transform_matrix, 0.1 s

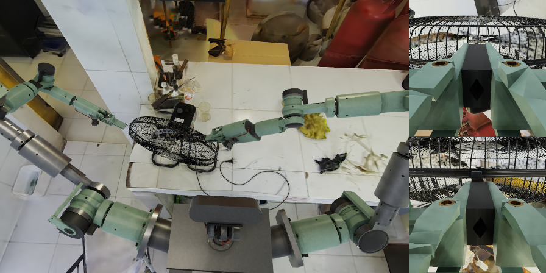R 311 41 436, 16 71 -68, 5 68 73, 0. L 388 424 367, -25 -88 -41, 24 35 -91, 0. Camera -114 37 1235, 47 3 -88, 6 -100 0
right matrix: -0.985 0.051 0.162 0.311 0.153 0.683 0.714 0.041 -0.074 0.729 -0.681 0.436; gripper: 0.000
left matrix: -0.937 0.240 -0.253 0.388 0.326 0.349 -0.878 0.424 -0.123 -0.906 -0.406 0.367; gripper: 0.000

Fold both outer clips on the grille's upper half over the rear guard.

right matrix: -0.985 0.053 0.163 0.312 0.155 0.683 0.713 0.044 -0.073 0.728 -0.682 0.432
left matrix: -0.938 0.240 -0.251 0.401 0.325 0.352 -0.878 0.420 -0.122 -0.905 -0.408 0.368
